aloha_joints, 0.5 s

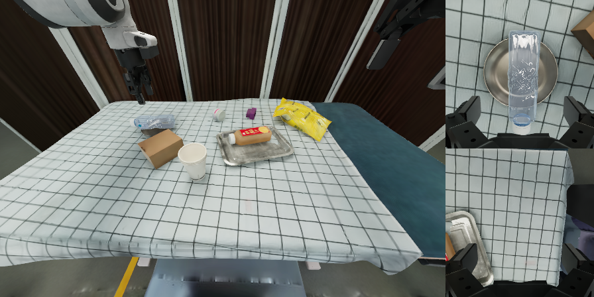R joints 0 -41 1 -154 1 112 45, 323 -243 301, -2 0 -100, -100 -1 2, 85. L joints 8 22 -3 -110 2 131 43, 617 302 144, -2 0 -100, -99 -10 2, 85. Camera 105 -11 357, 74 4 -67, 4 -100 -2
[0.131, 0.389, -0.056, -1.917, 0.030, 2.289, 0.748, 1.00, 0.001, -0.712, 0.011, -2.684, 0.009, 1.947, 0.785, 1.00]

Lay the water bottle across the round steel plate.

[0.131, 0.374, -0.056, -1.931, 0.024, 2.288, 0.751, 1.00, 0.001, -0.712, 0.011, -2.684, 0.009, 1.947, 0.785, 1.00]
